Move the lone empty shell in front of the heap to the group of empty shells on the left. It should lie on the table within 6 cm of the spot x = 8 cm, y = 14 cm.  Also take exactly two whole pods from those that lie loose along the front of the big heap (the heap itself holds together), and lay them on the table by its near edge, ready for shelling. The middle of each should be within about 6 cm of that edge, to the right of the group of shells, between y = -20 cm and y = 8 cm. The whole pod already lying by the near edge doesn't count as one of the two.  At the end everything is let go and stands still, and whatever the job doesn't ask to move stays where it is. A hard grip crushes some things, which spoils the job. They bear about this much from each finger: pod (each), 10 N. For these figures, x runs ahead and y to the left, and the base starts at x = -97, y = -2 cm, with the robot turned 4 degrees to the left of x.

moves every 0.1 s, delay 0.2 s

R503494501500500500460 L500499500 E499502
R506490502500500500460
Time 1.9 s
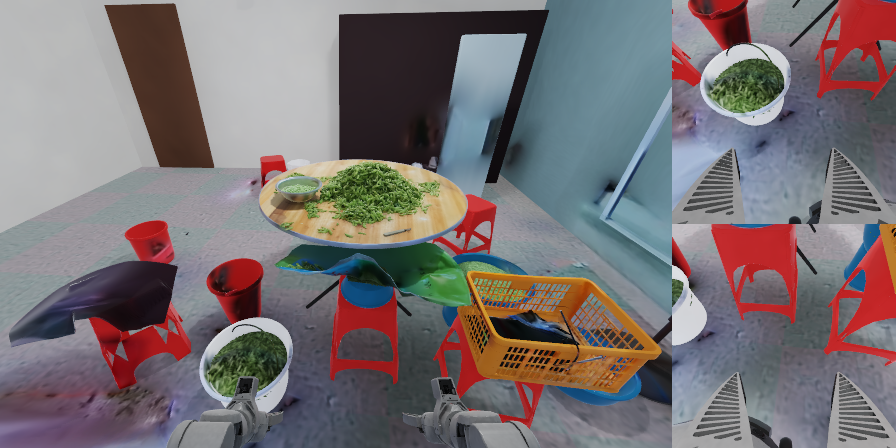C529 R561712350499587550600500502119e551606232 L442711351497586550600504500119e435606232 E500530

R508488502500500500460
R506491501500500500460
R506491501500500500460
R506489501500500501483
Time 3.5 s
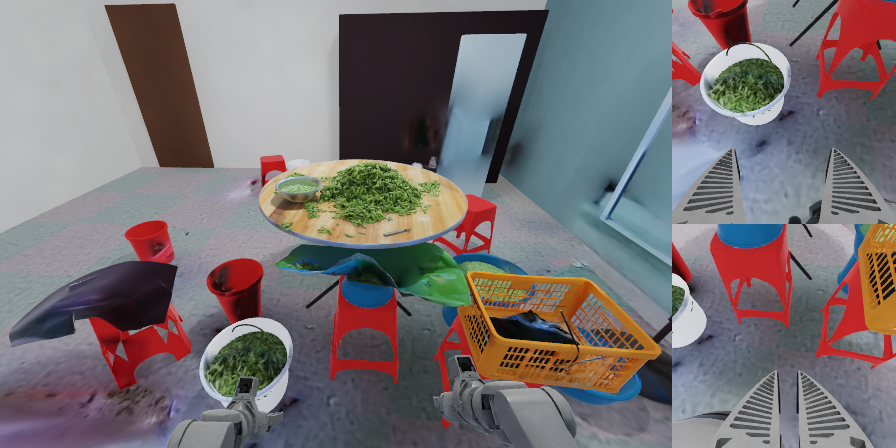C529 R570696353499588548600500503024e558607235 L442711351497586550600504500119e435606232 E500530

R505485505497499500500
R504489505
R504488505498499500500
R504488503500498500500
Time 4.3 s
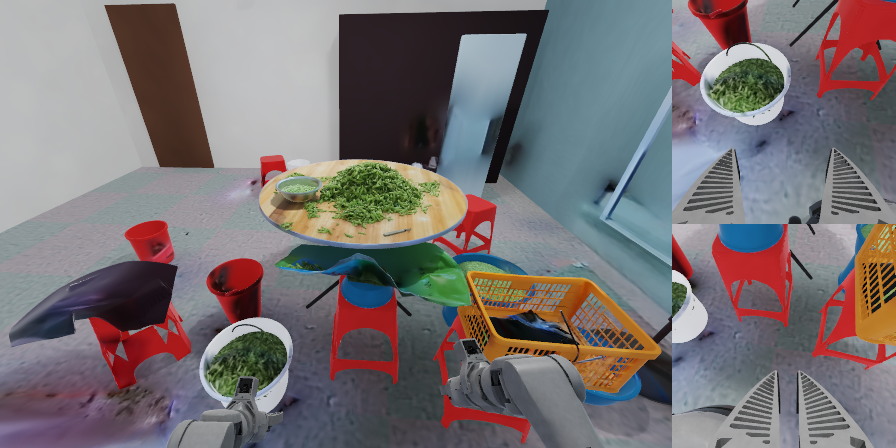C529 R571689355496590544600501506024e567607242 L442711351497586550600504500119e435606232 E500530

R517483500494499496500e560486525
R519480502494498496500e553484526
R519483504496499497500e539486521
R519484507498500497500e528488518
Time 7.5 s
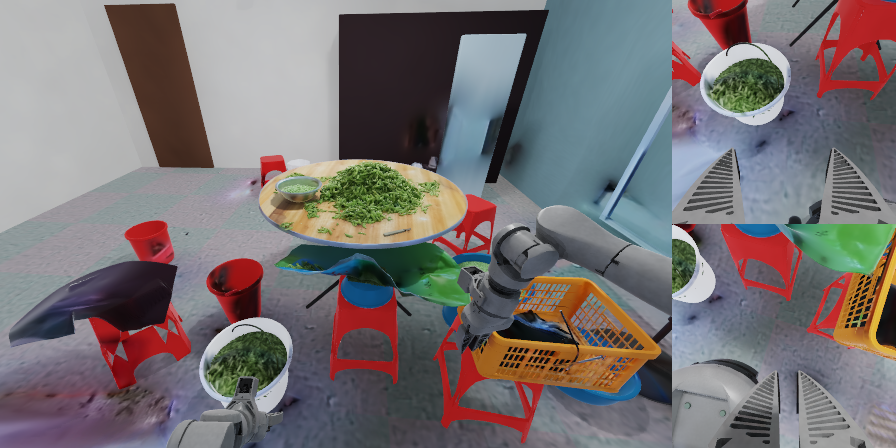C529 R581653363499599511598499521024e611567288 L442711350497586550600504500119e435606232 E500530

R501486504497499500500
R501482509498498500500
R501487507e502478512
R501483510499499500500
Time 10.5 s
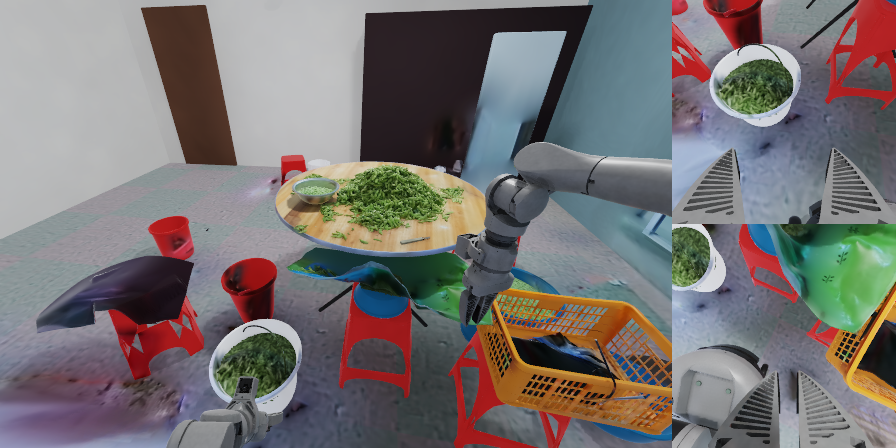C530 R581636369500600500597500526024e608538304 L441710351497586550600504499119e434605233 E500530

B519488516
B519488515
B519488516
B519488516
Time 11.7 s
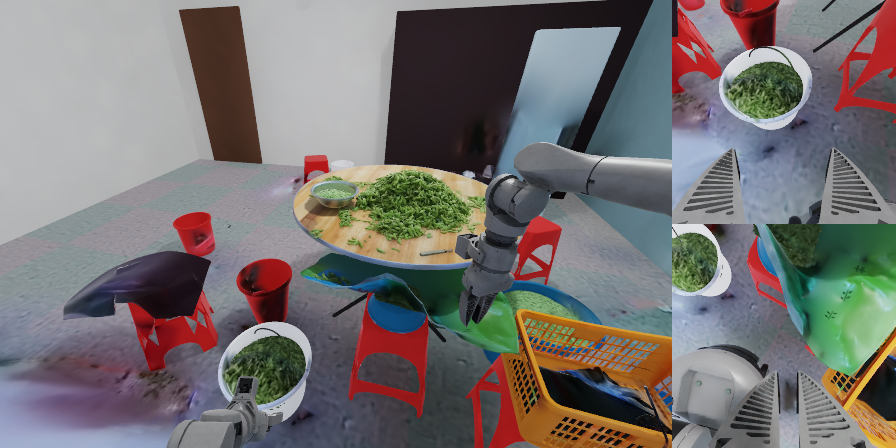C530 R580643370500600500596500529024e608545306 L440717349495586550600504502119e436613231 E500530

B519488516
B519488516
B519488516
B519488516
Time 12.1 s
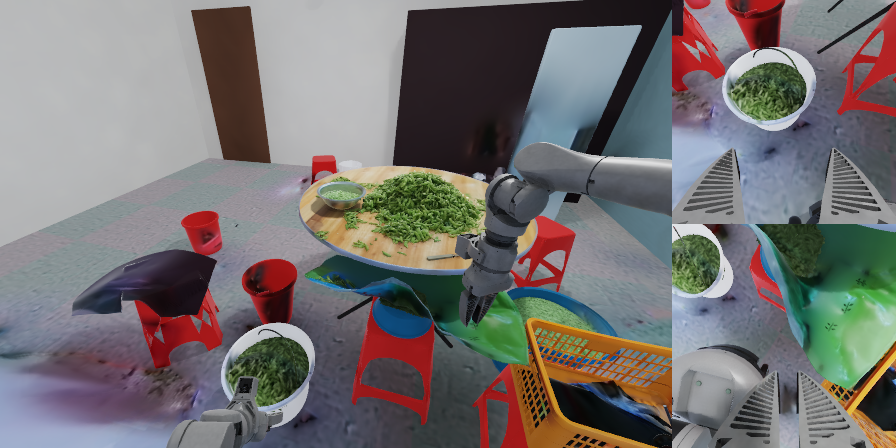C531 R583642371500600500596500528024e612544307 L444716350496586550600504502119e439612232 E500530

B519488515
B519488515
B519488515
B519488516
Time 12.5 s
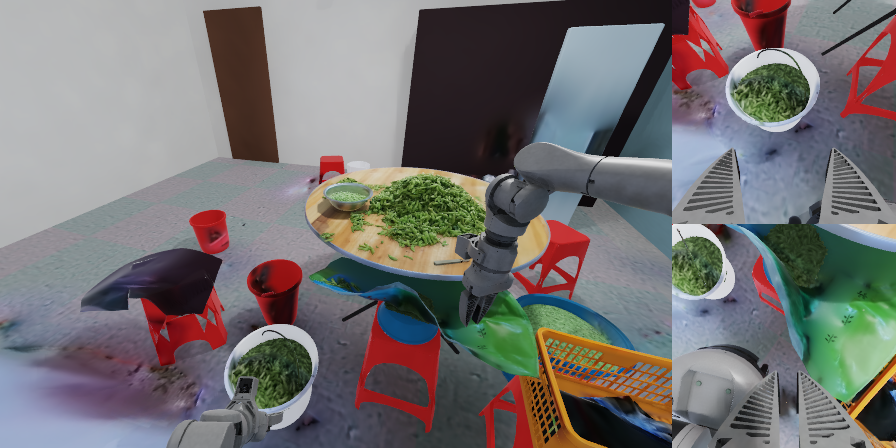C530 R582639370500600500596500527024e609541305 L442713351496586550600504500119e436609233 E500530

B519488516
B519488516
B519488516
B519488516
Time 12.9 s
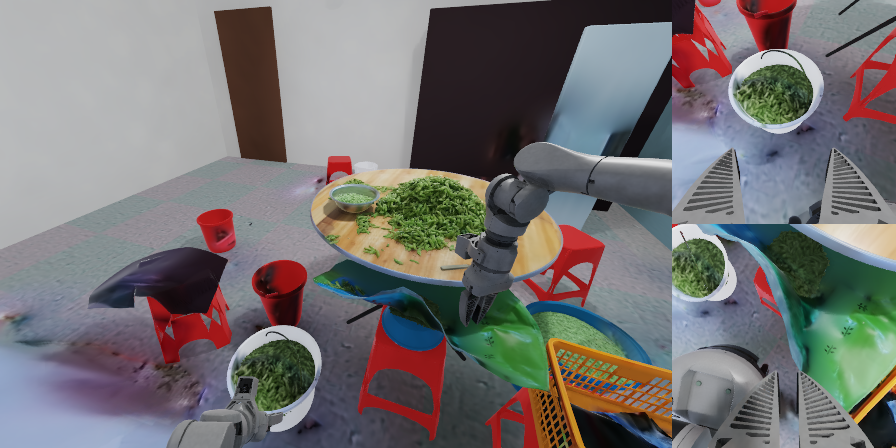C530 R584641364500600500596500528024e611543299 L444715344496586550600504501119e438611226 E500530

B519488516
B519488516
B519488516
B519488515
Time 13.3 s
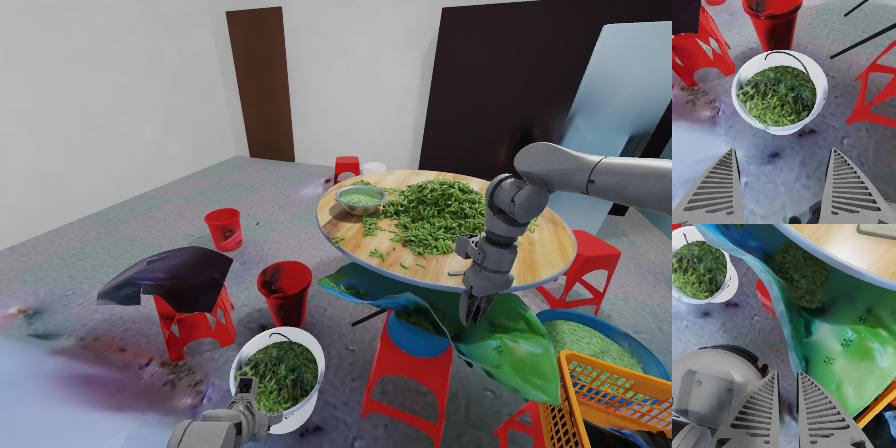C530 R583641368500600500596500527024e611543304 L443715349496586550600504500119e437610231 E500530

B519488515
B519488515
B519488516
B519488516
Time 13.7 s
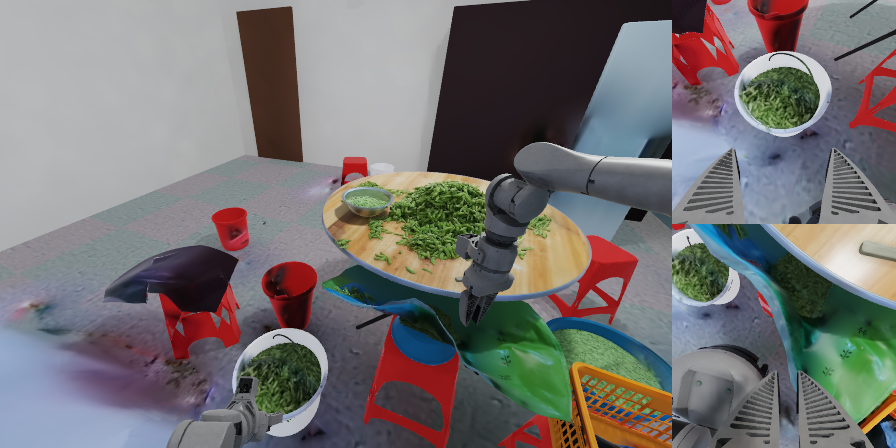C530 R582640370500600500596500528024e610542306 L442714351496586550600504501119e436610232 E500530

B519488516
B519488516
B519488516
B519487516
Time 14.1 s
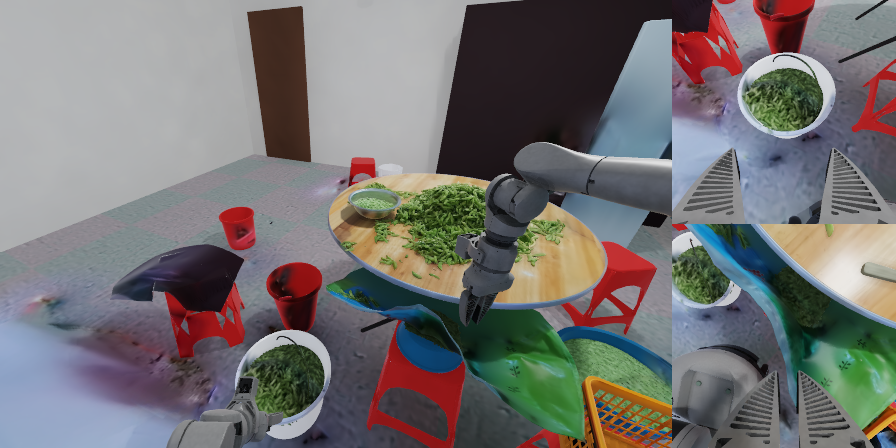C531 R584642366500600500596500527024e611544302 L444716348497586550600504500119e437612230 E500530

B519487516
B519487515
B519488515
B519488515
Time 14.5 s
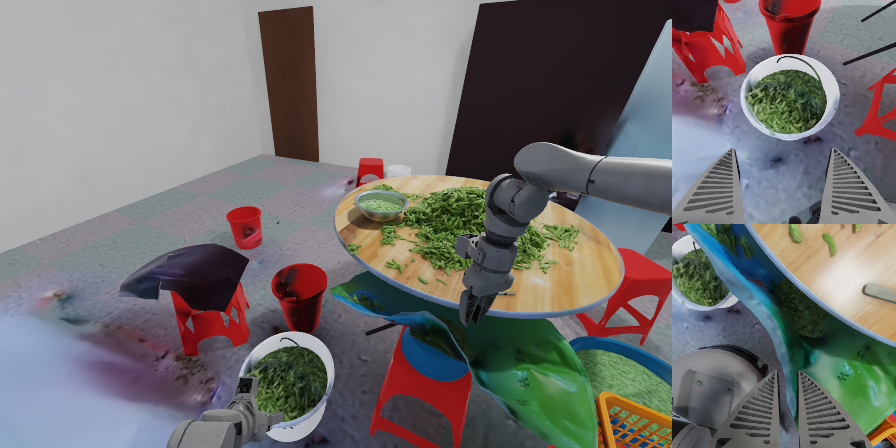C530 R582637371500600500596500527024e610539306 L442712352496586550600504500119e436607234 E500530

B518488515
B518488516
B518488516
B518488516
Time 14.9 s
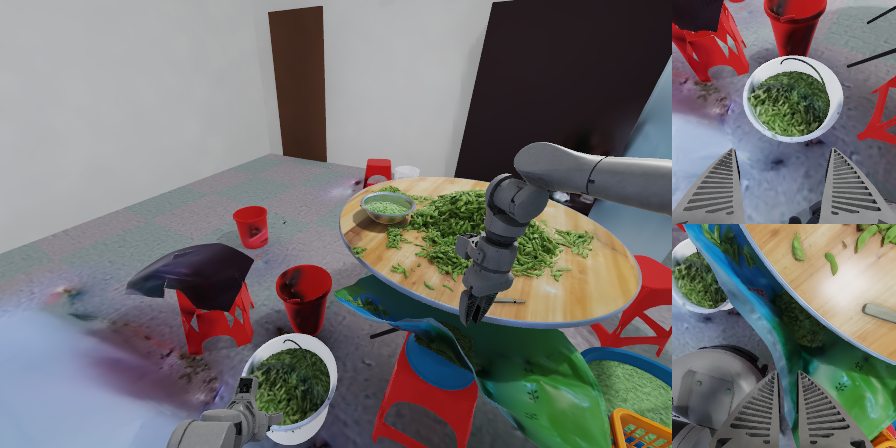C530 R583639370500600500596500528024e611541306 L444713350496586550600504501119e438609231 E500530

B519488516
B519487516
B519487516
B519487516
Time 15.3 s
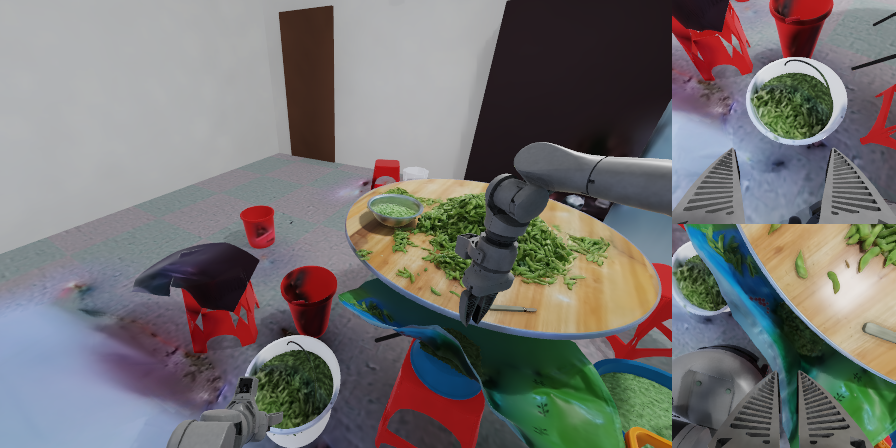C530 R583640369500600500596500527024e611542305 L443714350496586550600504501119e437609232 E500530

B518487516
B518488515
B518488515
B518488515
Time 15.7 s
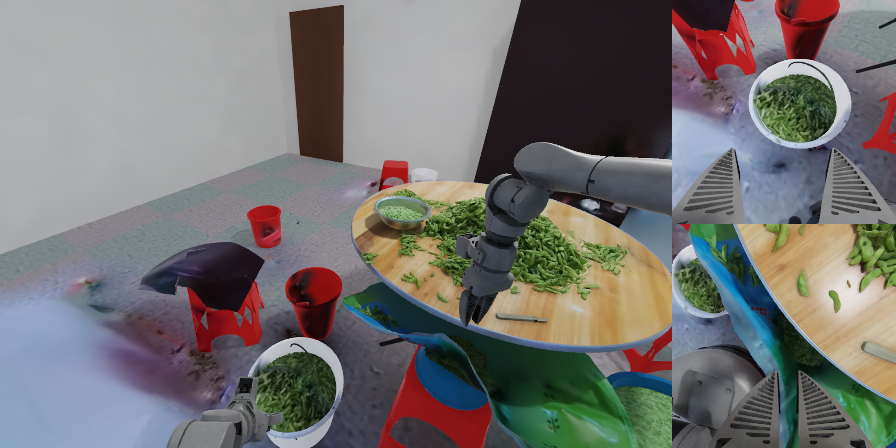C530 R581642369500600500596500527024e609544304 L441717350496586550600504500119e435612231 E500530

B519488516
B519488516
B519488516
B519488516
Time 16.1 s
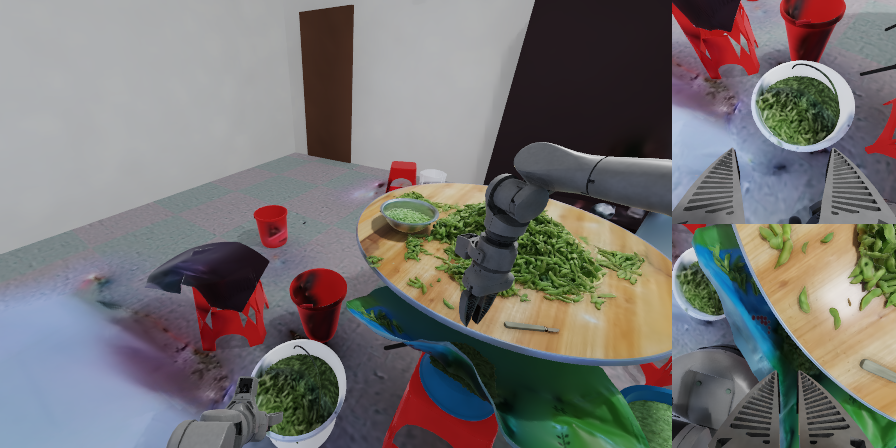C530 R584638369500600500596500527024e612540305 L444713350496586550600504500119e438608232 E500530

B519488515
B519489515
B519489516
B519489516
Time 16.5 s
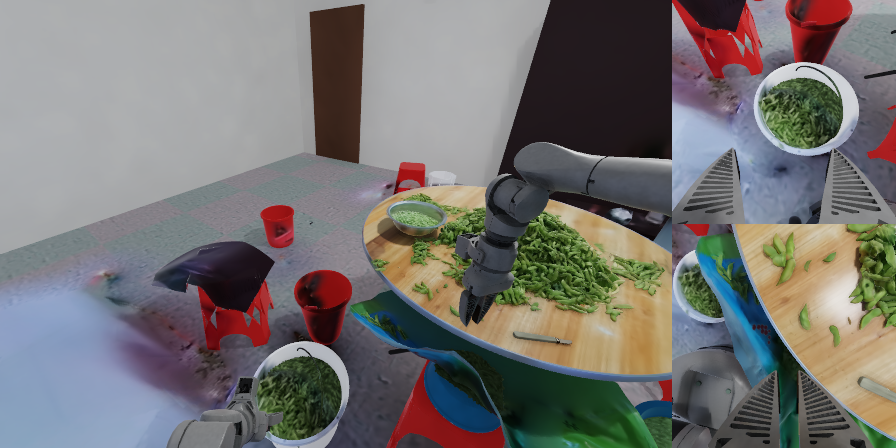C530 R580640370500600500596500528024e608542305 L441714350496586550600504501119e435610232 E500530

B519489516
B519489516
B520490516
B520490515
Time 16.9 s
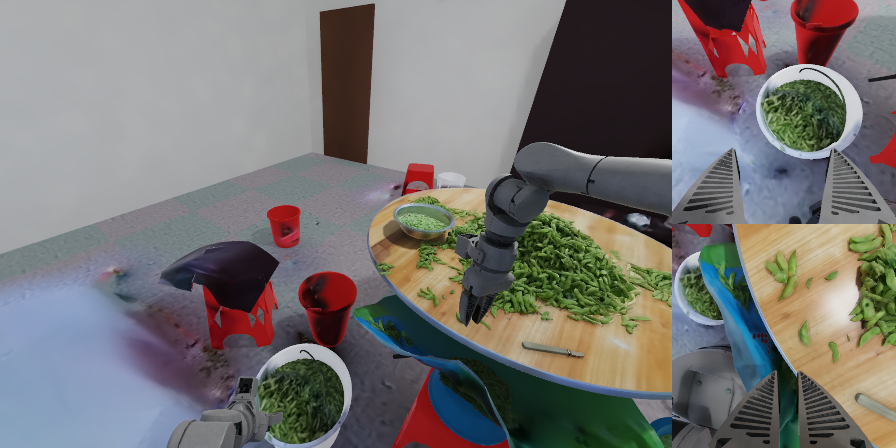C530 R581639369500600500596500527024e609541305 L441713350496586550600504500119e435608232 E500530

B520490515
B520490516
B520491516
B520491516
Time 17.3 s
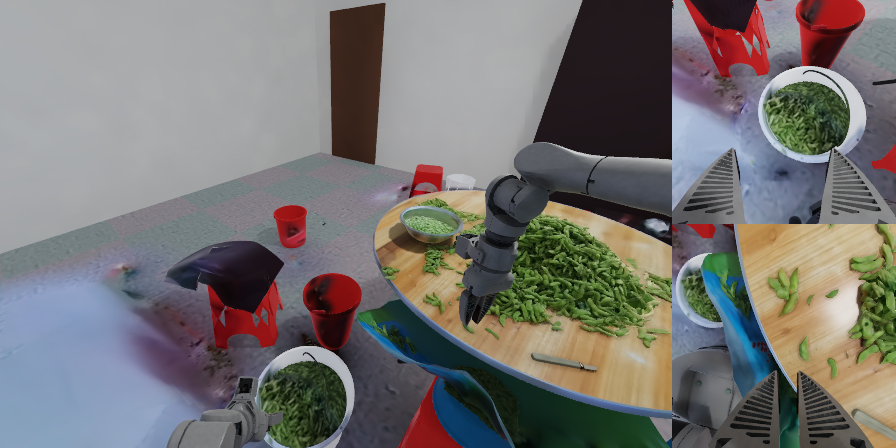C530 R583638365500600500596500527024e610540301 L443712347496586550600504500119e436608228 E500530

B521491516
B521491516
B521490516
B520490515
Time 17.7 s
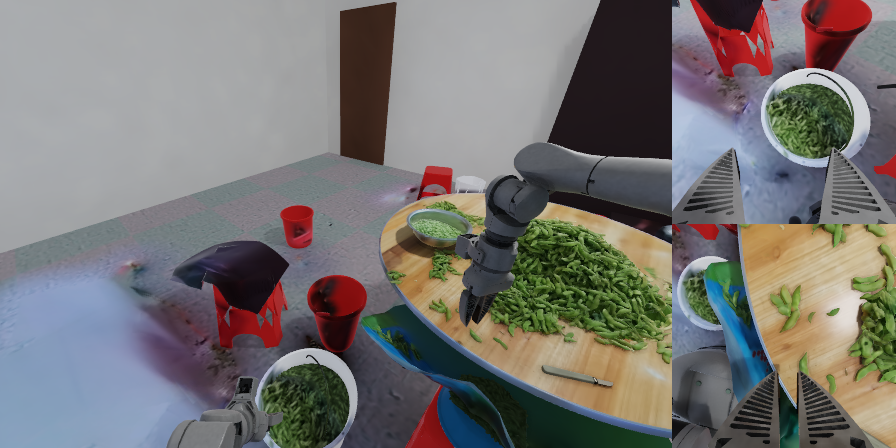C530 R582639368500600500596500527024e609541304 L442713350496586550600504500119e436609232 E500530

B520490515
B516493511
B512495506
B508498503
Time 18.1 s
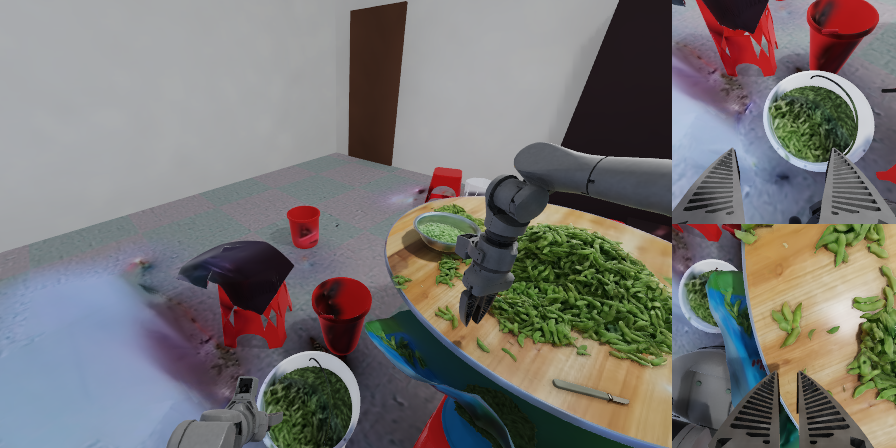C530 R580643370500600500596500527024e608545305 L441717352496586550600504500119e434612233 E500530

hold
hold
hold
hold
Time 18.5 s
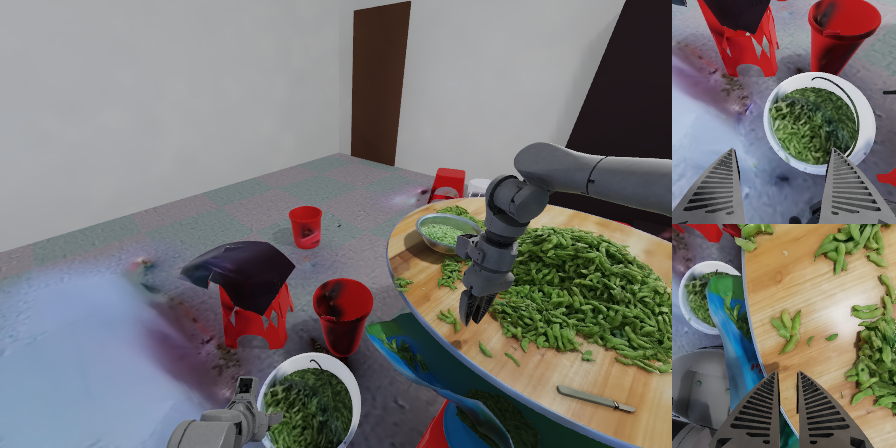C530 R582640369500600500596500528024e611542304 L443714349496586550600504501119e437610230 E500530

R501500500e501499499
R504502500e503496498
R509503499501500498500e505491496
R513503500502500498500e508487494
R515503500502500498500e510483492
R519504499503500498500e511480491
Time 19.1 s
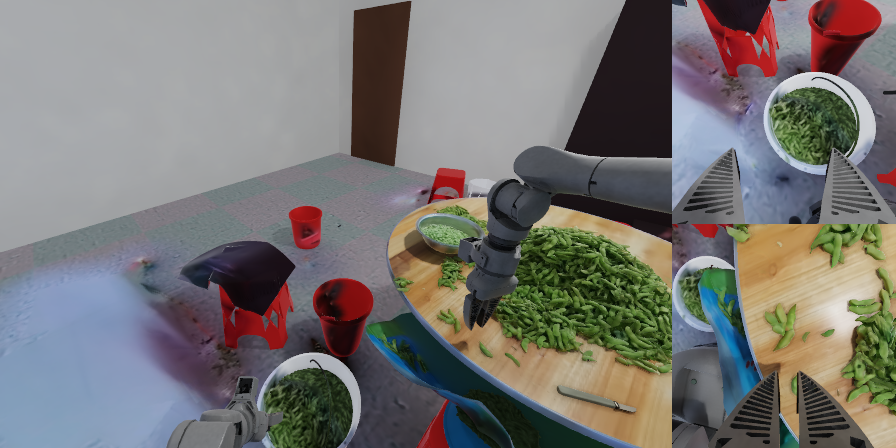C530 R586643367502600499596498528024e612539303 L443714349496586550600504501119e437610230 E500530

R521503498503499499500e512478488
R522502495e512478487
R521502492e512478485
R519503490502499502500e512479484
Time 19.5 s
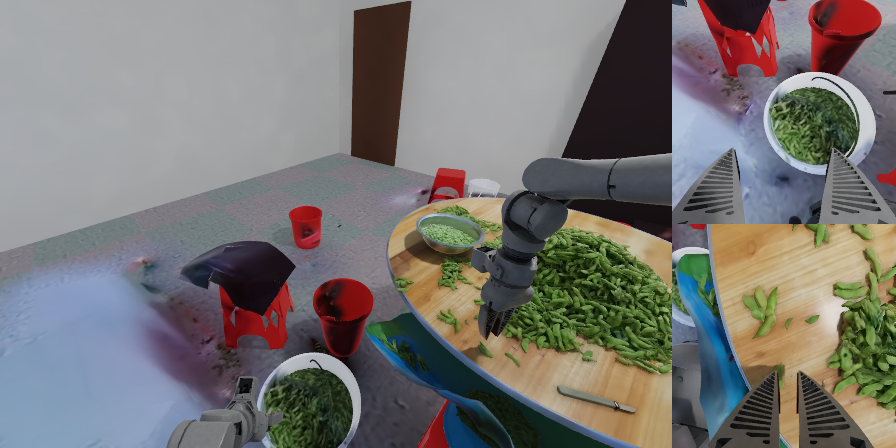C530 R597647362505600499596495529024e617532298 L443714349496586550600504501119e437610230 E500530

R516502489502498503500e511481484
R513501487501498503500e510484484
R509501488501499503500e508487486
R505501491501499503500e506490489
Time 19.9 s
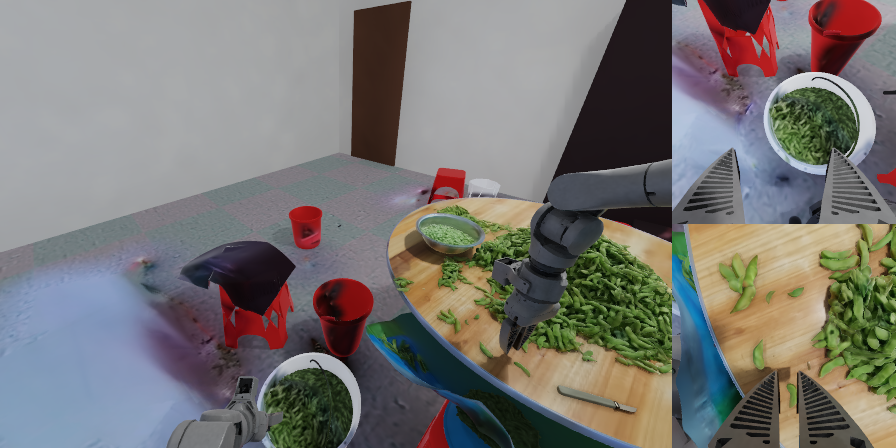C530 R605650355503600499595498530024e622525293 L443714349496586550600504501119e437610230 E500530

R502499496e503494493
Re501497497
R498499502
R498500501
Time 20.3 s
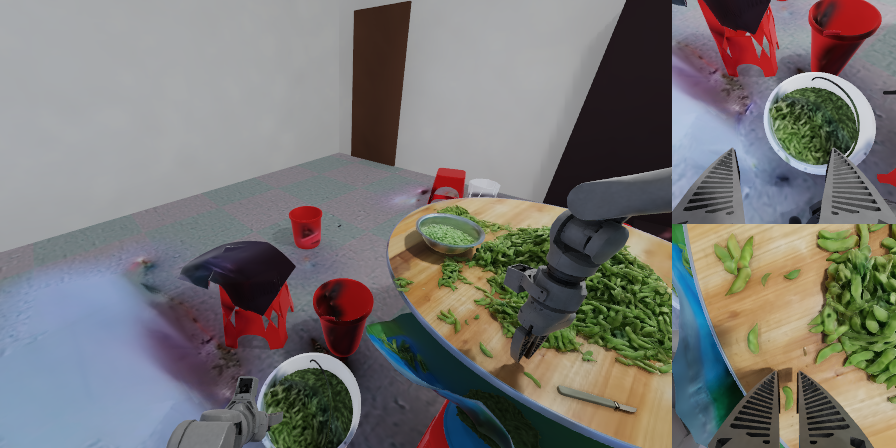C530 R608650351501600499595500531024e624522289 L443714349496586550600504501119e437610230 E500530

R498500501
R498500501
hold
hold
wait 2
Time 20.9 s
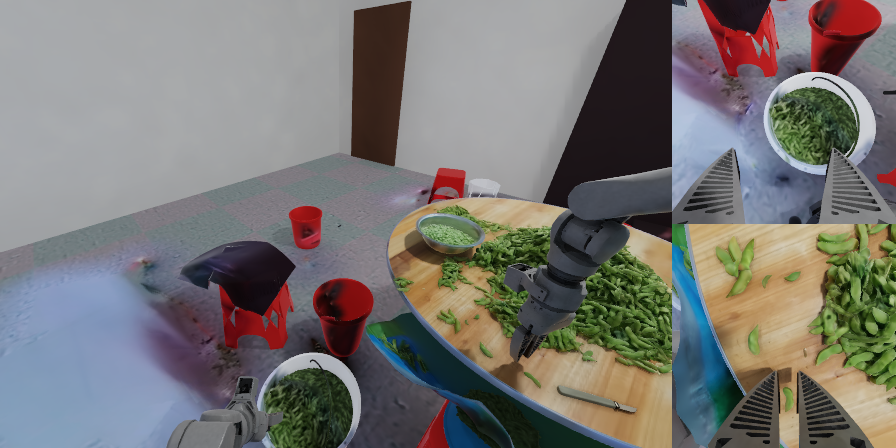C530 R607650352500600500595500531024e624521289 L443714349496586550600504501119e437610230 E500530

hold
R501500496
R503500492
R505500492500501500500
R505500492
R505500491
R505500491
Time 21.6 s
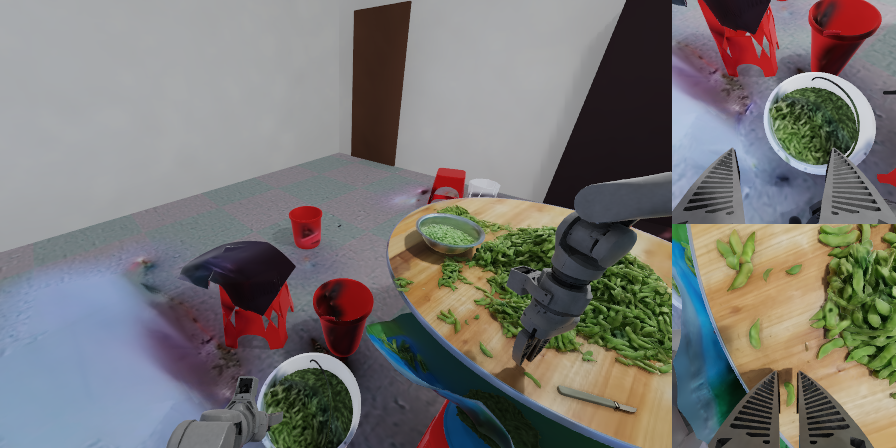C530 R608650349500600500595501531024e625522286 L443714349496586550600504501119e437610230 E500530

R505500491500501499500
R505500490
R502499492
R502500493
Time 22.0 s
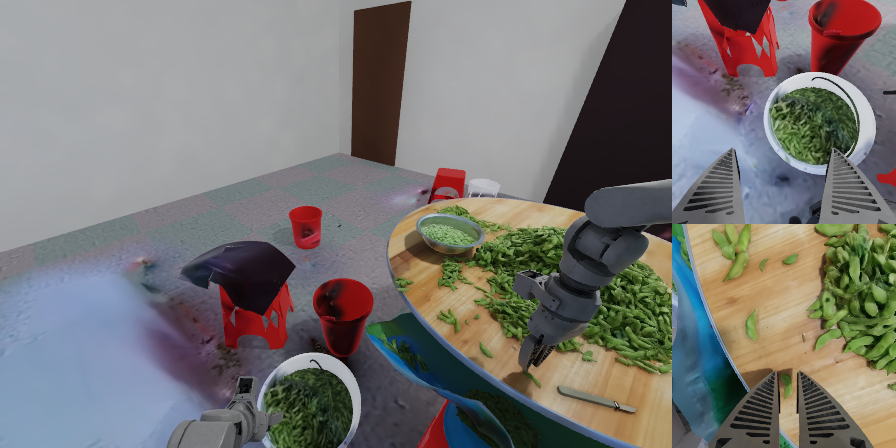C530 R610650346500600500595499530024e627522283 L443714349496586550600504501119e437610230 E500530

R503501493499501500500
R504501493
R504501493e504506492
R504502493e504507492
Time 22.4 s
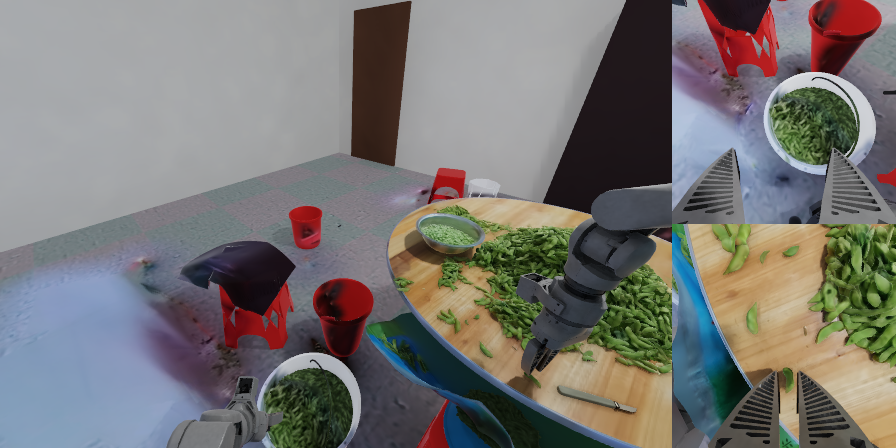C530 R610651344500600500596500529024e628523281 L443714349496586550600504501119e437610230 E500530

R503503492
R502503493
R502503495
R503503496
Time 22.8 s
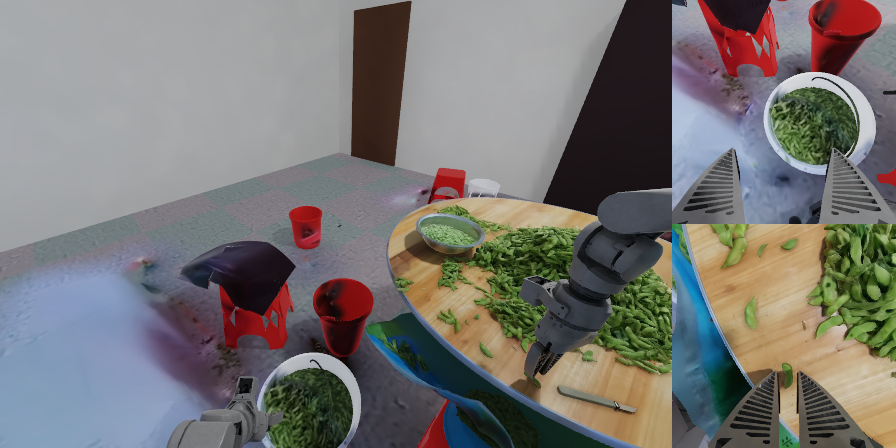C530 R611651342500600500596500529024e629524279 L443714349496586550600504501119e437610230 E500530

R503504497
R502504497
R501504497
R501504498
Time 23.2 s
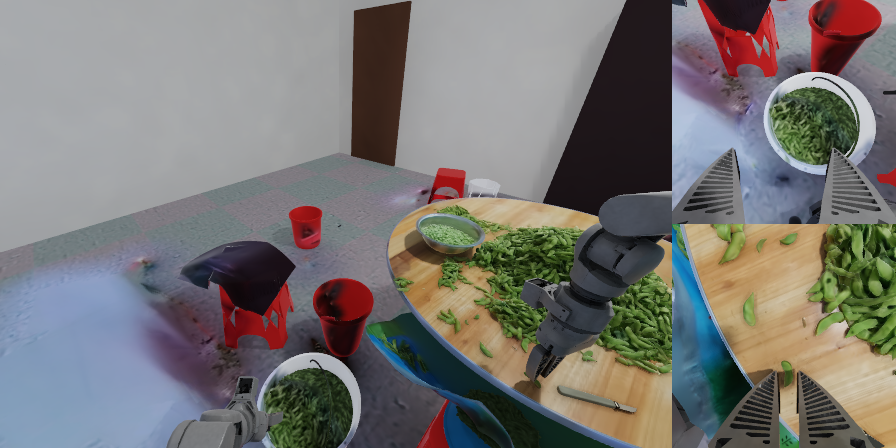C530 R611652341500600500596500529024e629525279 L443714349496586550600504501119e437610230 E500530

R502503498
R502503498
R502503499
R501504499
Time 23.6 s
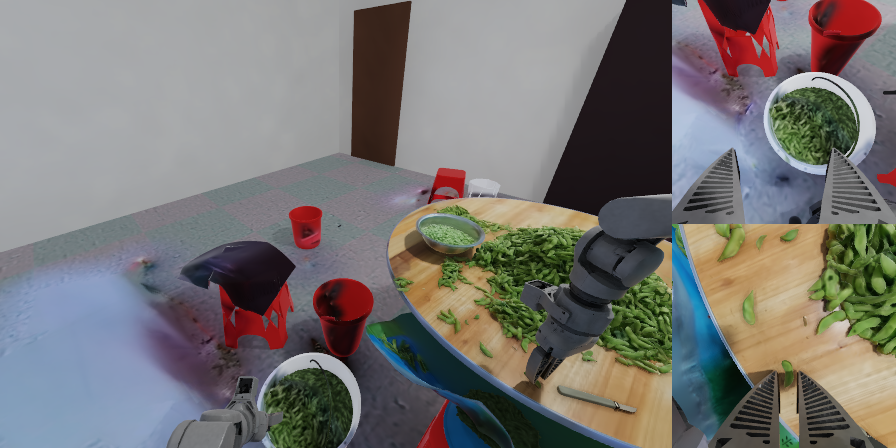C530 R611653341500600500596500529024e629525279 L443714349496586550600504501119e437610230 E500530

R501504499
R501504499
R502503499
R502503500
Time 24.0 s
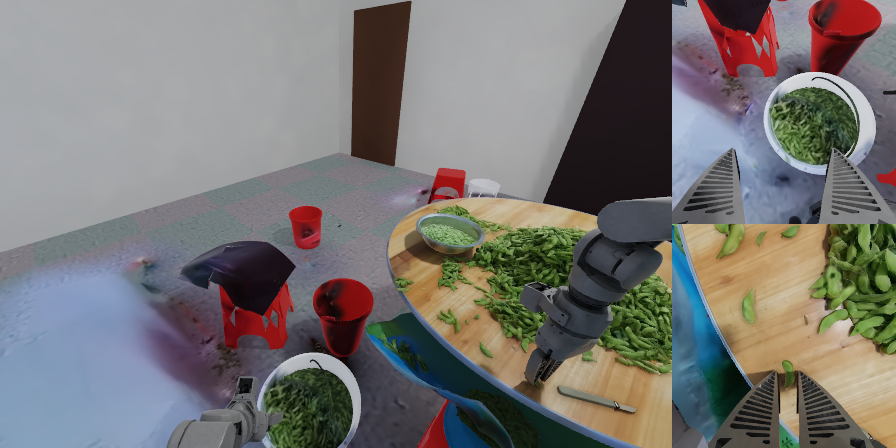C530 R611654340500600499596500529024e629525279 L443714349496586550600504501119e437610230 E500530

R502503500
R502502500
hold
hold
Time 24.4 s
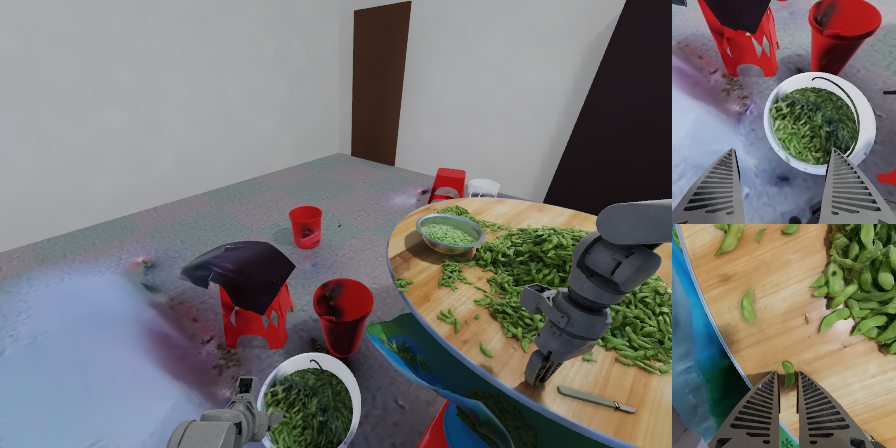C530 R611655340500600499596500529024e629526279 L443714349496586550600504501119e437610230 E500530

hold
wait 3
R500500500501500500488
R500500500501500500488
R499500500500500500495
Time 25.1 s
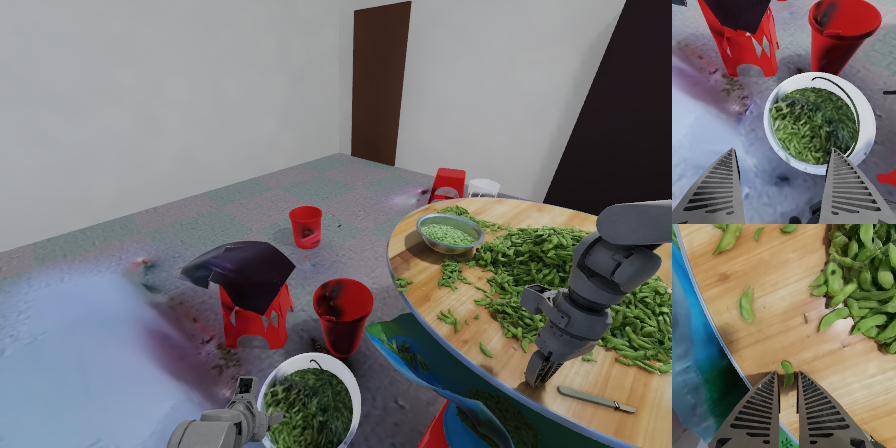C530 R612655340500600500596500529017e629526279 L443714349496586550600504501119e437610230 E500530

hold
hold
hold
R500496500
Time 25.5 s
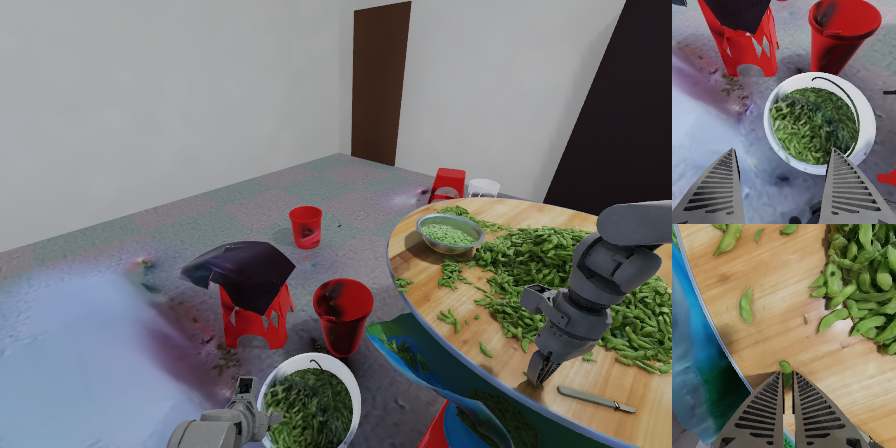C530 R612655340500600500596500530012e629526279 L443714349496586550600504501119e437610230 E500530

R500492500
R500487499
R499485498
R499484498
R499489498
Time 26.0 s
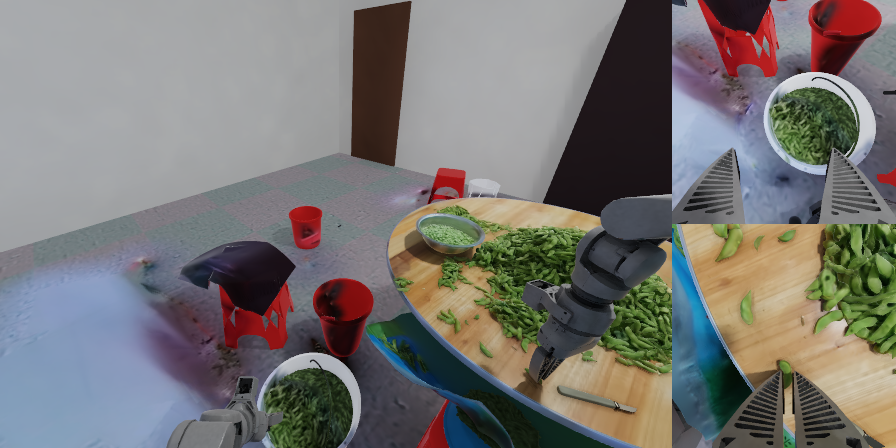C530 R612651341500600500596500529012e630525278 L443714349496586550600504501119e437610230 E500530

R499495499
R499498498
R499499497
R500499498
